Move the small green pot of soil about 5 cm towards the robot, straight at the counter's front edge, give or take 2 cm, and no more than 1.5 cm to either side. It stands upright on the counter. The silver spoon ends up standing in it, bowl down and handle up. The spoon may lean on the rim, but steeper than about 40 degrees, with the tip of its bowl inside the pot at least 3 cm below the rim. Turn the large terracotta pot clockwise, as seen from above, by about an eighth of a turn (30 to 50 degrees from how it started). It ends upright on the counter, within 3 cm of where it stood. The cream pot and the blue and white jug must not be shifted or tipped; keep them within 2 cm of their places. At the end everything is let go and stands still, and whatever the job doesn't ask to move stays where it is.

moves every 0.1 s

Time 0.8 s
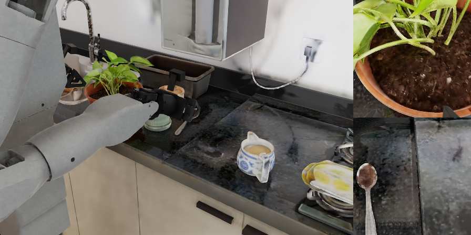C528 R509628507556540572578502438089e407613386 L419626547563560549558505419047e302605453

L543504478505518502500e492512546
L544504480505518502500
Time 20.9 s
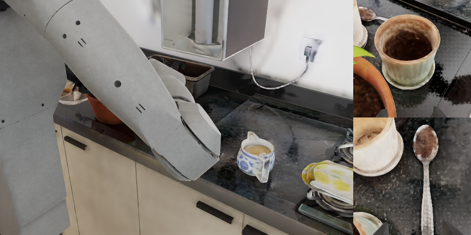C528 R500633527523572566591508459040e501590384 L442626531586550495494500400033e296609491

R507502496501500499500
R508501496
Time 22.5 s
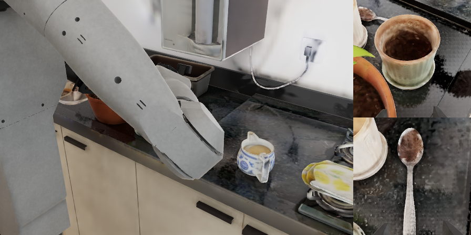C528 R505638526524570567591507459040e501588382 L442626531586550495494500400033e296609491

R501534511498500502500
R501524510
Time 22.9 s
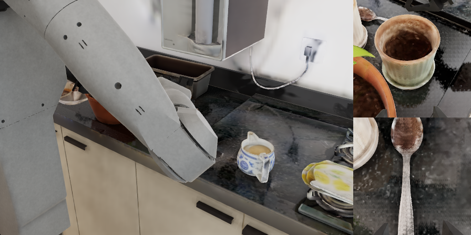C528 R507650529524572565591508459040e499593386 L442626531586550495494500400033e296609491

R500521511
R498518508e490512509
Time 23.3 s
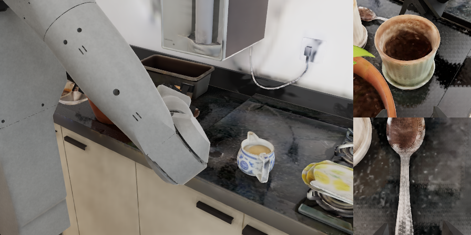C528 R508657532524572566591508458040e496597390 L442626531586550495494500400033e296609491

R498513506
R497511505
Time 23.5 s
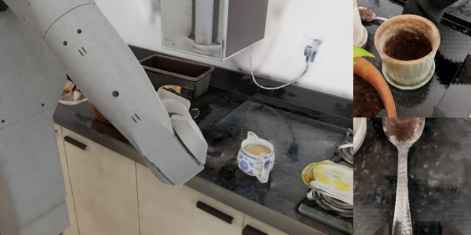C528 R507660532524572565591508458040e495598391 L442626531586550495494500400033e296609491

R498507506
R499506506
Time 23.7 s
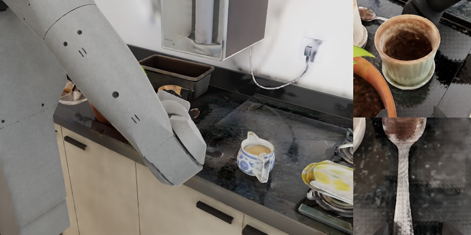C528 R508662533524572565590508458040e494599391 L442626531586550495494500400033e296609491

R499506505
R498506505
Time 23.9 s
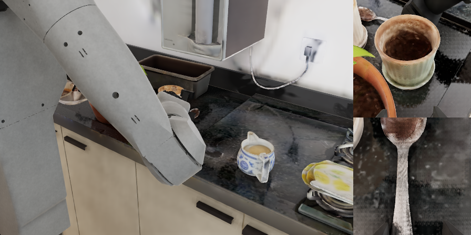C528 R508663533524572565590508458040e494599392 L442626531586550495494500400033e296609491

R498504504
R498503504
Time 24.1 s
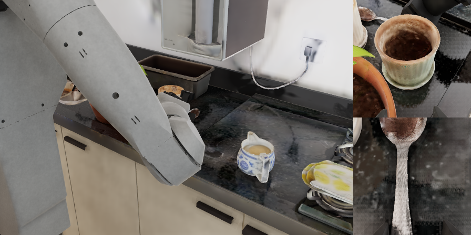C528 R508664534524572565590508458040e494599393 L442626531586550495494500400033e296609491

R498503504
R498503503
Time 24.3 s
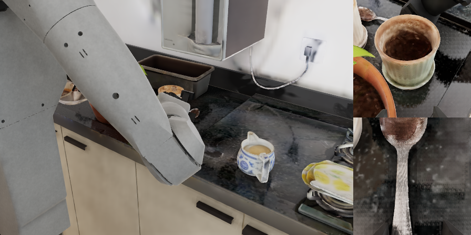C528 R508664534524572566590508458040e494600393 L442626531586550495494500400033e296609491

R497503501
R497502500
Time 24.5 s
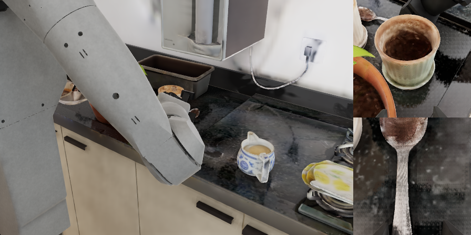C528 R508664535524571566590508458040e494600393 L442626531586550495494500400033e296609491

R497503500
R497502500
R497502500
R497502500
R497502500
R498502500499500501460
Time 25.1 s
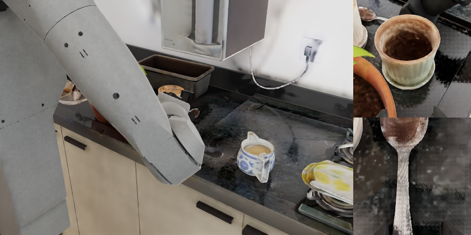C528 R508664535524571566591508459032e494600393 L442626531586550495494500400033e296609491

R498503500499500501460
R500502499499500500475
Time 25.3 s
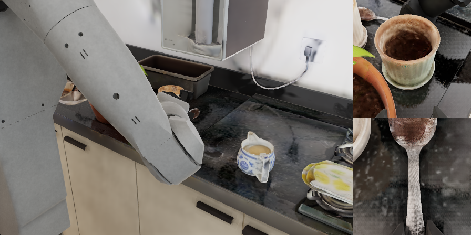C528 R507664536522572566591510459016e494600394 L442626531586550495494500400033e296609491

R504501499500500499484
R504495495499498498484
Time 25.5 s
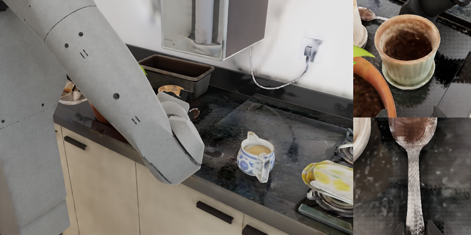C528 R507664536522572566591509459016e494600394 L442626531586550495494500400033e296609491

R504490492498497497485
R507478485495492494490
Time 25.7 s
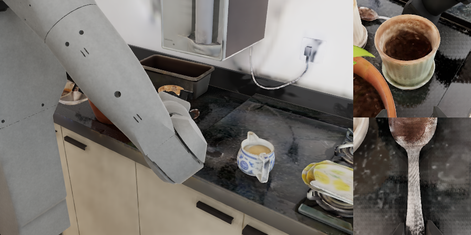C528 R507663533521574564592506462016e496598392 L442626531586550495494500400033e296609491

R508469480494488492490
R511460480494484491490
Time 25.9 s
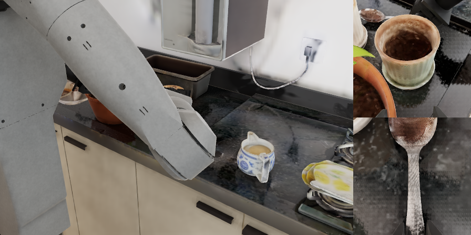C528 R506659528518577562596501472016e501592389 L442626531586550495494500400033e296609491

R516455483494482489490
R518454486493480487490
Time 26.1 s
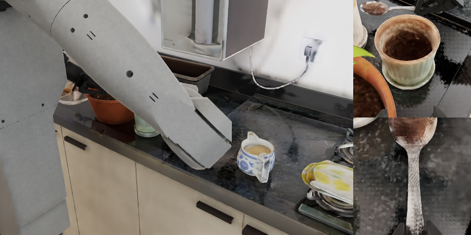C528 R508651524514579560599493486016e508584386 L442626531586550495494500400033e296609491

R517454489493479486490
R514455492492478487490
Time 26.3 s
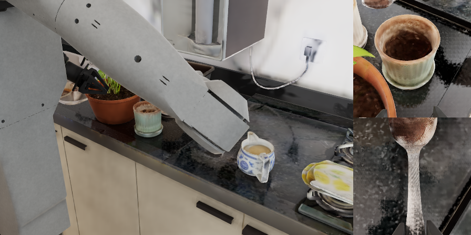C528 R509645521511582556599484502016e514576385 L442626531586550495494500400033e296609491

R514453495492478487490
R514450499492478486490
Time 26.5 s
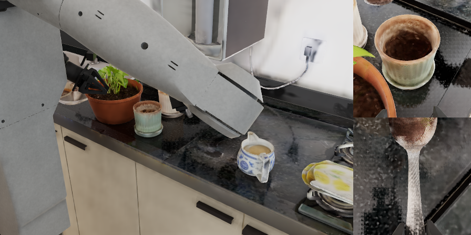C528 R510638519509585552596478518016e519569385 L442626531586550495494500400033e296609491

R513449500492477485490e528456509
R508453501491475485490e526458512
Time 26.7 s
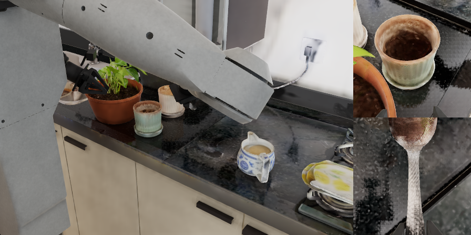C528 R511633519509586550592474530016e522564387 L442626531586550495494500400033e296609491

R504455500489471483490e525459515
R501457500488468482490e524461518
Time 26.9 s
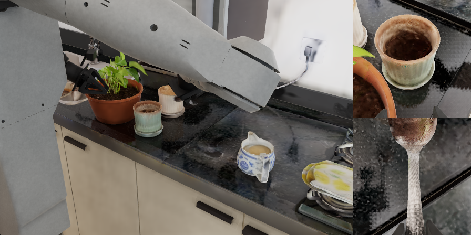C528 R510630519507588547586471541016e525560388 L442626531586550495494500400033e296609491

R499458500486465480490e523463521
R494459500485463478490e523465526
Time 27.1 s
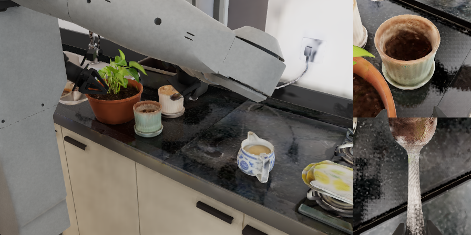C528 R509627519507590543579468553016e527557391 L442626531586550495494500400033e296609491

R490460501483460477490e522468531
R485461503482458475490e521471537
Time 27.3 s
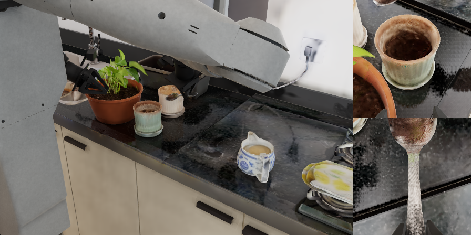C528 R508624518507592539569467565016e529554393 L442626531586550495494500400033e296609491

R481461505482456474490e521474544
R476462508482456474490e520477550
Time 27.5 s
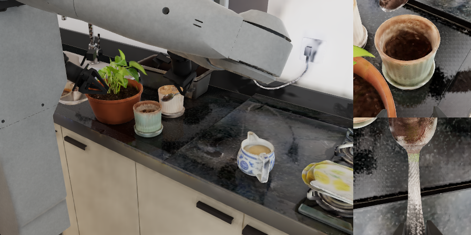C528 R505622518508593535556467576016e531552397 L442626531586550495494500400033e296609491

R472463510482456473490e518480555
R476466510484462476490e515484551
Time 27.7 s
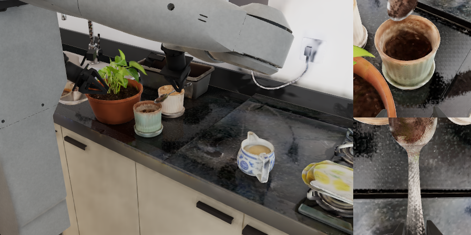C528 R502619519510595529539469587016e533550402 L442626531586550495494500400033e296609491

R480470510487469479490e512487545
R487475510492479485490e508490532
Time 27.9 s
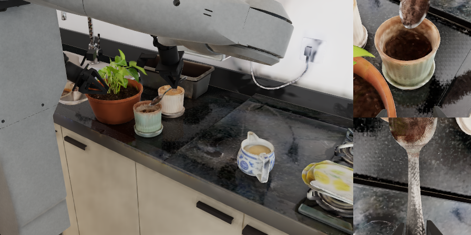C528 R498616519516596523521474594016e535549409 L442626531586550495494500400033e296609491

R493482510498489492490e504493518
R498489508502496498490
